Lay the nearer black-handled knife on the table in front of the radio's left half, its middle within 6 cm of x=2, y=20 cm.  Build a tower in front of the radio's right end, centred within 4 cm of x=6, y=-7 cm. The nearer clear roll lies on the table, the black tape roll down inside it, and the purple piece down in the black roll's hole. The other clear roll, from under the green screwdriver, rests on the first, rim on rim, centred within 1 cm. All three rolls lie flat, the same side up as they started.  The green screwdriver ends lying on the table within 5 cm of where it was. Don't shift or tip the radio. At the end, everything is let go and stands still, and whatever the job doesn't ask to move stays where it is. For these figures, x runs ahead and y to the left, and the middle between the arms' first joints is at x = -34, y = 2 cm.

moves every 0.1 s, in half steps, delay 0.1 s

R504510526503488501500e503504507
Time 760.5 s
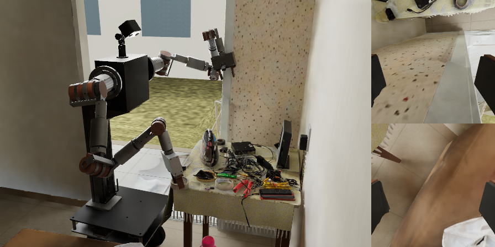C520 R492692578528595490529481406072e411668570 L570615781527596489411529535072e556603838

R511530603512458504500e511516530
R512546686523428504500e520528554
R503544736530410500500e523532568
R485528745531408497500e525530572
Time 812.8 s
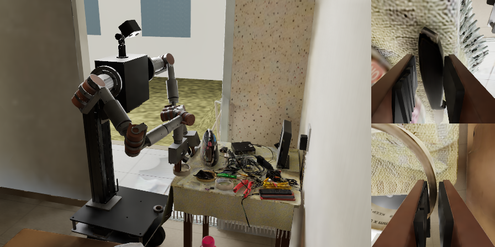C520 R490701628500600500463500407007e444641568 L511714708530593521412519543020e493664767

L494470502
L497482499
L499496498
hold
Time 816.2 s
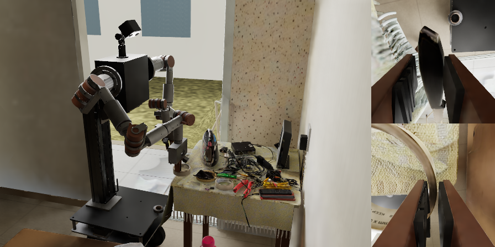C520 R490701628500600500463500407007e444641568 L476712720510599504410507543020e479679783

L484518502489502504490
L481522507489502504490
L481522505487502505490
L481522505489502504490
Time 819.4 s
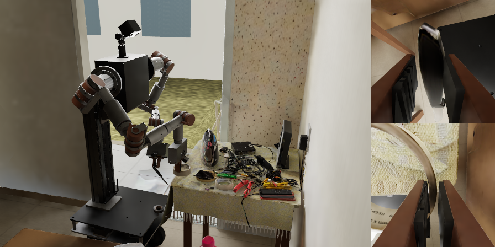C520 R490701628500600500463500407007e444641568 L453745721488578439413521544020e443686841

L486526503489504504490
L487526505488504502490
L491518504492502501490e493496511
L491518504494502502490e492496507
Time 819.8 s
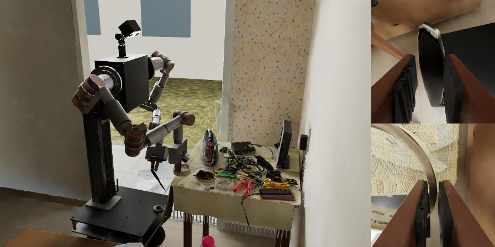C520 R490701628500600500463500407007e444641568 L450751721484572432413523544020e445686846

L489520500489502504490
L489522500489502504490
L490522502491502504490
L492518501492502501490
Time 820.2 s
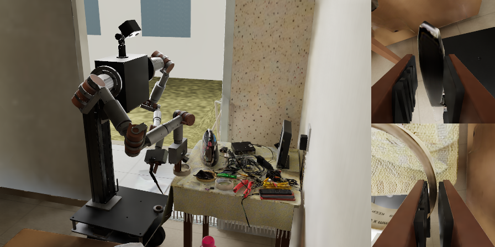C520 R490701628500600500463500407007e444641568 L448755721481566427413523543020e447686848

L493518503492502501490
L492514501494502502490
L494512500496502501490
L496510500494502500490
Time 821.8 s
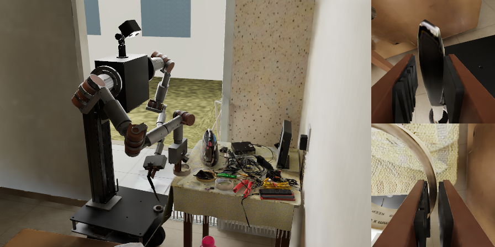C520 R490701628500600500463500407007e444641568 L444763721477554419413526542020e459687849

L498504501497502499490
L500504500
L498506501498500501490
L497504499
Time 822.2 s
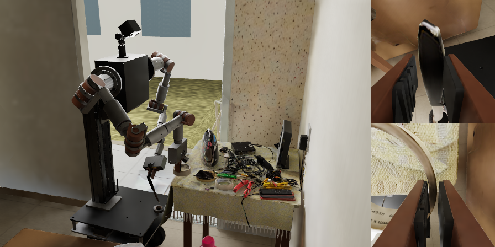C520 R490701628500600500463500407007e444641568 L444763721477552418413526541020e461687849

L498504501498502501490
L498504501
L498504501497500499490e501500497
hold
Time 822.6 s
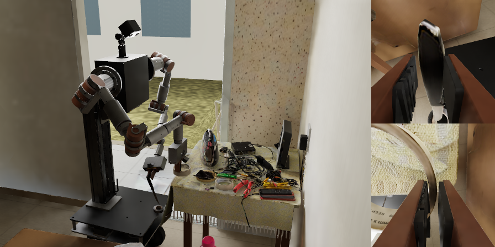C520 R490701628500600500463500407007e444641568 L443764721476551417413527542020e463687848

hold
hold
hold
L498512501
L499524503
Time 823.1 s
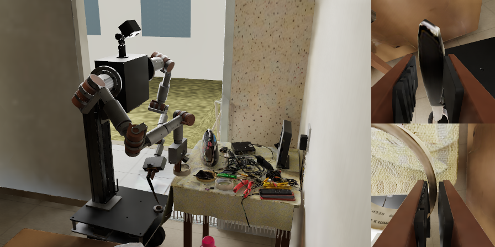C520 R490701628500600500463500407007e444641568 L443765721476550417413527541020e463687848

L501522502
L501522502
L499524503
L498520501
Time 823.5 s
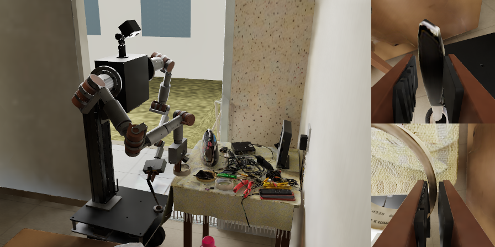C520 R490701628500600500463500407007e444641568 L443770722476550417413527541019e466688846

L500518500
L500520500
L500520500
L500518500
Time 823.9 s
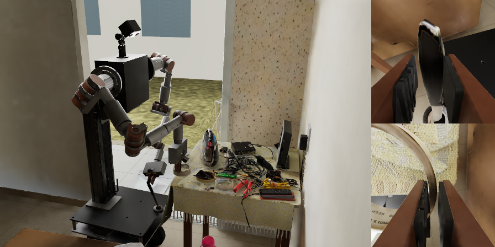C520 R490701628500600500463500407007e444641568 L443775722476551417413528541019e469688843

L500516504
L499514509
L500506517
L498502522
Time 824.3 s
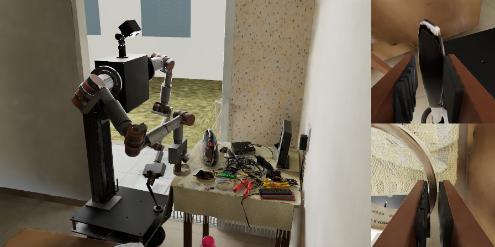C520 R490701628500600500463500407007e444641568 L442776722476549416413528541019e470689841

L500502517
L499502515
L499502520
L499502520
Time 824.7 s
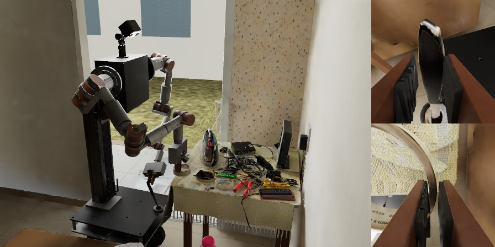C520 R490701628500600500463500407007e444641568 L442776725477549416413529541019e471688844

L500502517
L500502517
L499502515e488498513
L499502513e485498512
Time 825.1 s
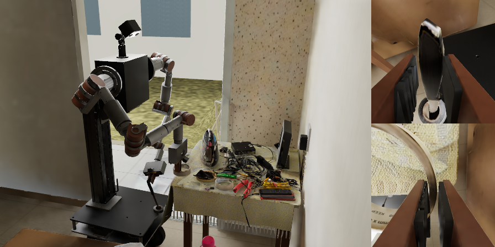C520 R490701628500600500463500407007e444641568 L442776729476549416414529541019e471687846

L499502513
L500502513
L500502511501500502487
L499500509
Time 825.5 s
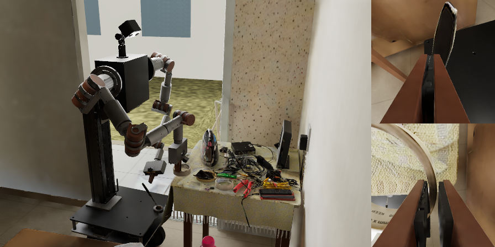C520 R490701628500600500463500407007e444641568 L442777732476550417413528541000e470687849

L501500508
L500500500
L500500500
hold
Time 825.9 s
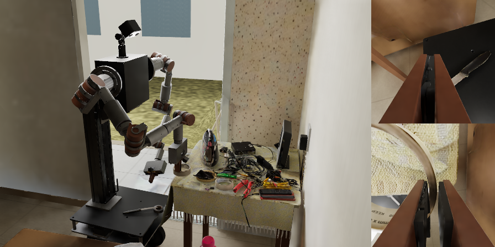C520 R490701628500600500463500407007e444641568 L443778733476550417413527542000e470687849

hold
L504512500504506492500
L511522500508514482500
L511520500506512483500
L512518498506512483500
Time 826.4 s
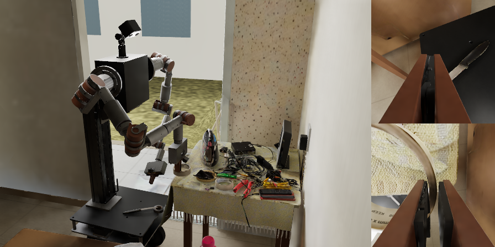C520 R490701628500600500463500407007e444641568 L443780734475555420417531547000e470687849

L513522500507514480500
L513520500507512485500
L510520498507512485500
L513522500507514480500
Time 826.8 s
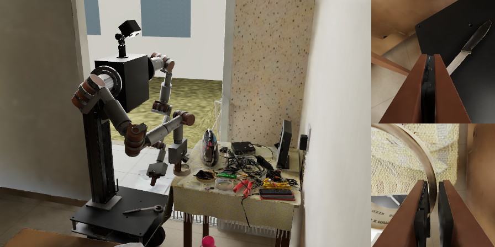C520 R490701628500600500463500407007e444641568 L445785734475562426427538556000e470687847

L510520498506512483500
L512520498506512483500
L513524500508514482500
L510520498507512485500
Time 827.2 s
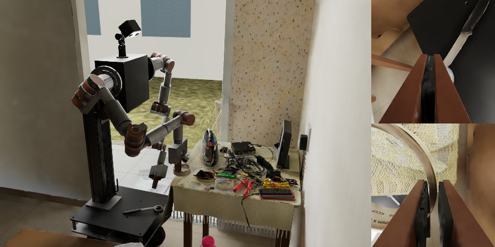C520 R490701628500600500463500407007e444641568 L448790734477570432439544566000e467688844

L510520498506512483500
L513522500507514480500
L512520498507512485500
L508518499508510486500
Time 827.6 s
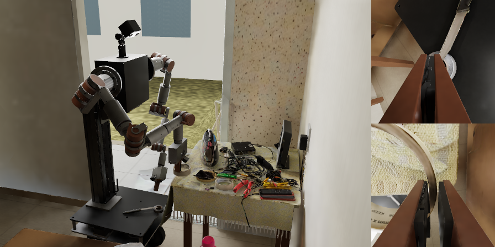C520 R490701628500600500463500407007e444641568 L451795734481577439454548575000e465689839

L510516498507512485500
L508516499505510485500
L506514500504508488500e473502485
L506512498503508490500
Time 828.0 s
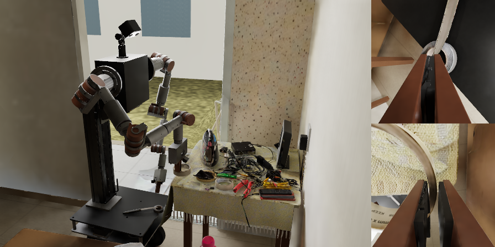C520 R490701628500600500463500407007e444641568 L453799734485582445466548581000e462690835

L506512500504506492500
L504512500505506492500
L504510499504506492500
L504508499502506493500
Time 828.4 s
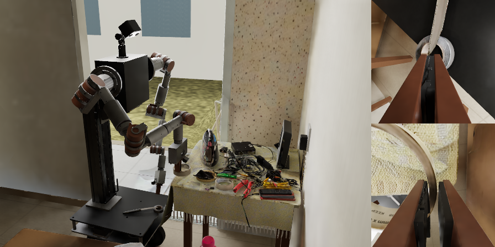C520 R490701628500600500463500407007e444641568 L454802735488585448473548584000e459690832

L504508500504506492500
L504506499502504495500
L502506499502504495500
L503506501502504495500
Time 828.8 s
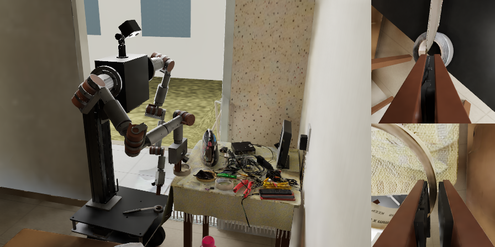C520 R490701628500600500463500407007e444641568 L455803735490586450479547586000e458690831

L502504499500504496500
L503506501
L502506499503502497500
L503504501503504497500
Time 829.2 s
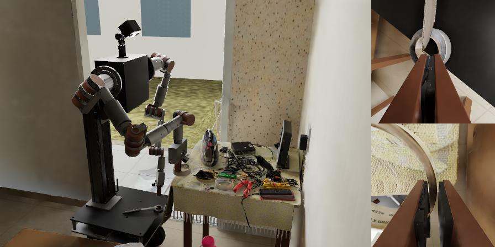C520 R490701628500600500463500407007e444641568 L455805735492587452482546587000e457690829

L501502497500504496500
L502504499e491500493
L502504499501502497500
L502504499
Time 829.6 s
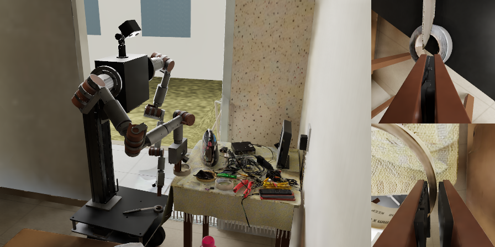C520 R490701628500600500463500407007e444641568 L456805735493588453486546588000e456690828

L500504500501502497500
L503506501502504495500
L502504499
L502504499501502497500
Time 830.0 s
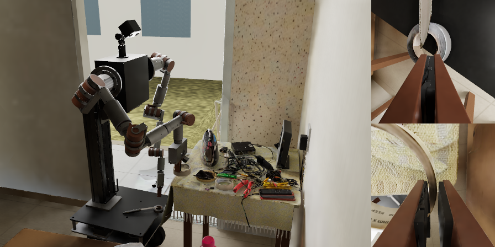C520 R490701628500600500463500407007e444641568 L456806735494588454488545588000e455690827

hold
hold
hold
hold
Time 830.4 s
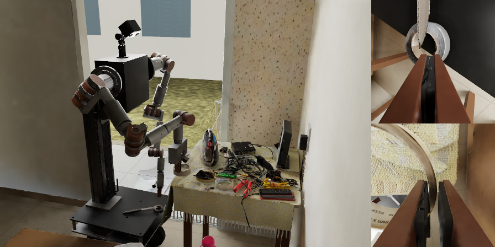C520 R490701628500600500463500407007e444641568 L456807735495589454489545589000e455690826

hold
L499508498
L498514494
L500514494
L500512494
L499512496
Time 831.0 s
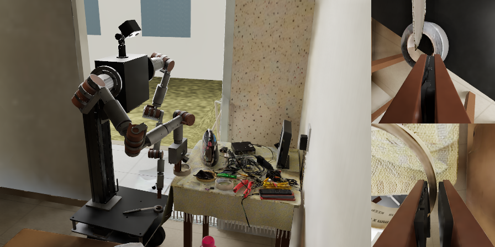C520 R490701628500600500463500407007e444641568 L456810734495589455490545589000e454690822

L499512496
L500510496
L500508496
L500508496e510500488
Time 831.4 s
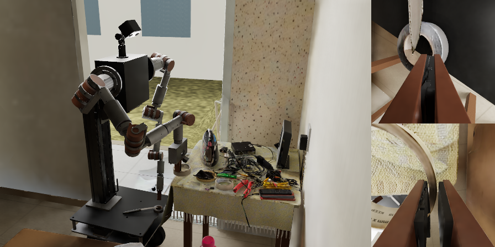C520 R490701628500600500463500407007e444641568 L456812734495589455491545589000e454689819

L499508496e510500488
L501508497
L499506498
L499504496
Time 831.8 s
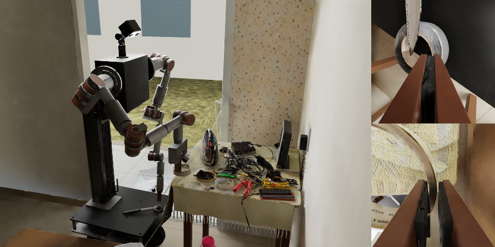C520 R490701628500600500463500407007e444641568 L456814733495589455491545589000e455689816

L499504498
L501504497
L499504498
L499504498
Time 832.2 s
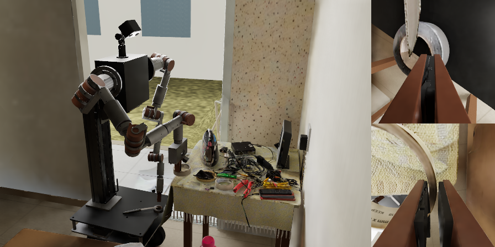C520 R490701628500600500463500407007e444641568 L456815732495589455491545589000e454689814

L499504498
L499504498e508500493
L499504498e511500494
L502504499
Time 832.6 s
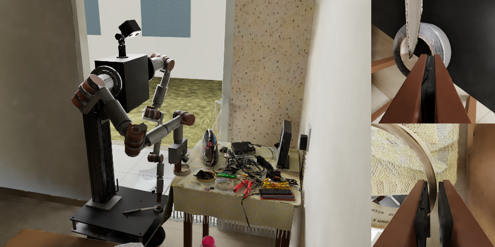C520 R490701628500600500463500407007e444641568 L455815732495589455490545589000e454689812

L502504499
L499506498
L499504498
L499502498
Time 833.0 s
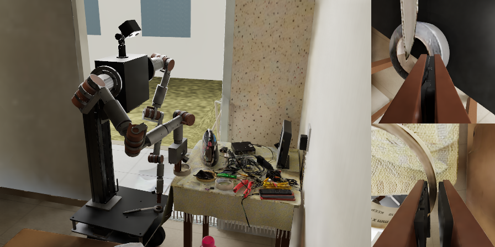C520 R490701628500600500463500407007e444641568 L456817732495589455490545589000e454688810

hold
hold
hold
hold
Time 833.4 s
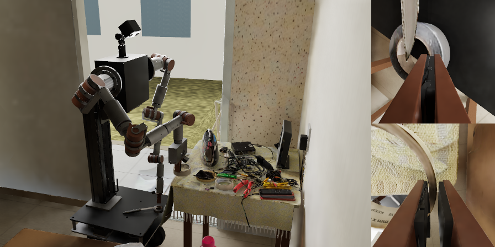C520 R490701628500600500463500407007e444641568 L455817732495589455490544589000e454688809

L500502500
hold
hold
L499502498
hold
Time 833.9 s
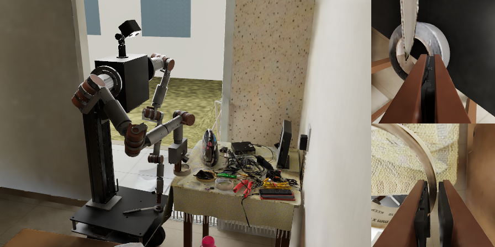C520 R490701628500600500463500407007e444641568 L455817731495589455490544589000e454688809

L501502497
hold
L499502498
hold
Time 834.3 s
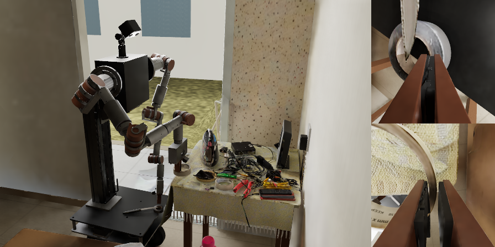C520 R490701628500600500463500407007e444641568 L456817731495589455490544589000e453687807

L497502499
L497502499
L497502499
L497504499
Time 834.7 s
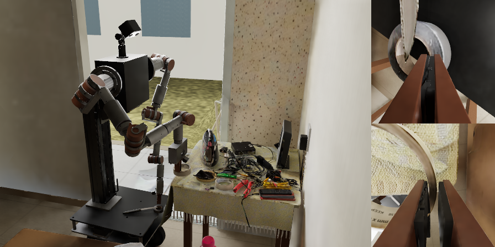C520 R490701628500600500463500407007e444641568 L456818731495589455490544589000e453687806

hold
Le501498491
L497502499
hold
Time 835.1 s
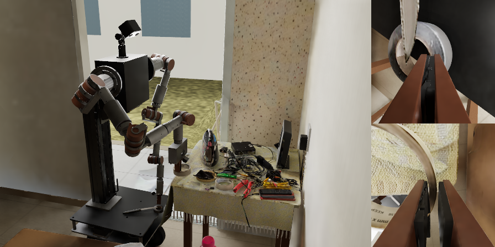C520 R490701628500600500463500407007e444641568 L456818731495589455490545589000e452686804

L497502497
hold
hold
L497502499
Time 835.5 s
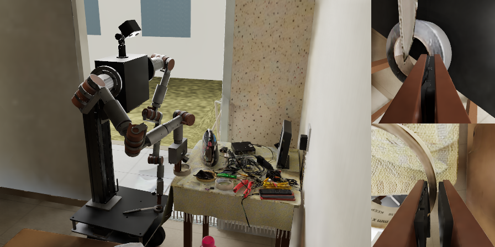C520 R490701628500600500463500407007e444641568 L456818731495589455490544589000e452686801

L497502499
L497502497
L497504499
L497504499
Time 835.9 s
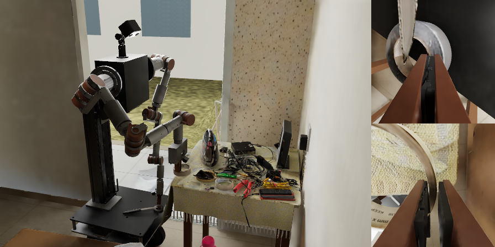C520 R490701628500600500463500407007e444641568 L456819731495589455490544589000e452685800

L499502498501502502500
hold
hold
hold
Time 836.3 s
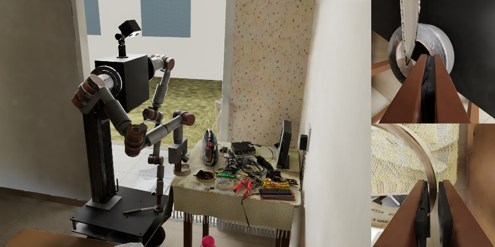C520 R490701628500600500463500407007e444641568 L455819730494589455491544589000e453685800

hold
hold
hold
hold
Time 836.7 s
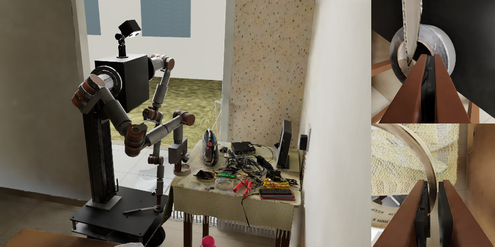C520 R490701628500600500463500407007e444641568 L455818730494589455491545589000e453685800

hold
hold
L501500502496500500500
L500500504491500499500
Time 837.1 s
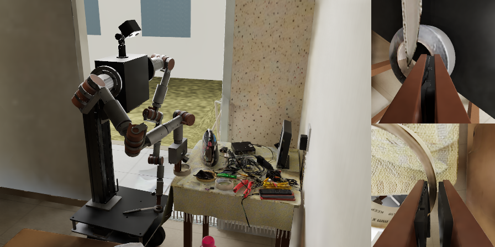C520 R490701628500600500463500407007e444641568 L455818730494589454491545589000e453685800

L500500504492498501500
L500500504490498502500
L501500502491500499500
L503502501
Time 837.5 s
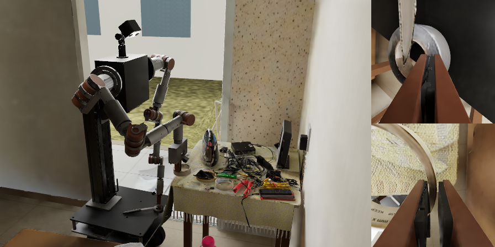C520 R490701628500600500463500407007e444641568 L455819731493586449490550586000e453685800

hold
hold
L502500499
hold
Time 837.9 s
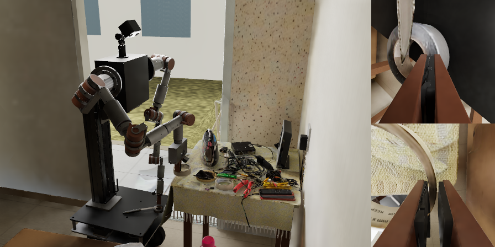C520 R490701628500600500463500407007e444641568 L455819731494585448489551585000e453685799

L502502499
hold
L500502500
L500502500
